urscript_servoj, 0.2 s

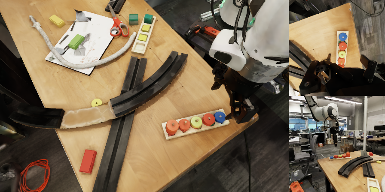R joints 24 7 -1 -133 -2 142 56, 483 207 138, 2 0 -100, 52 86 1, 82. Camera 781 219 606, -31 -33 -89, -71 70 -1
servoj([0.4262, 0.1225, -0.0180, -2.3217, -0.0331, 2.4750, 0.9806])
rq_move(1)

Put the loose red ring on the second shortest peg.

servoj([0.4269, 0.0422, -0.0167, -2.3748, -0.0298, 2.4237, 0.9781])
